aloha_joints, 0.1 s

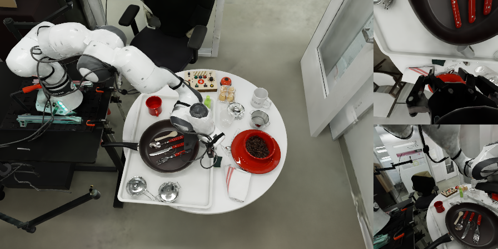R joints -20 62 2 -83 4 158 -21, 716 -223 116, 23 -2 -97, 1 100 -1, 76. Camera 593 -792 1284, 0 52 -85, 100 0 0
[-0.343, 1.085, 0.037, -1.453, 0.075, 2.764, -0.374, 0.86]

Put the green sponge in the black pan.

[-0.331, 1.278, 0.029, -1.131, 0.087, 2.678, -0.314, 0.85]
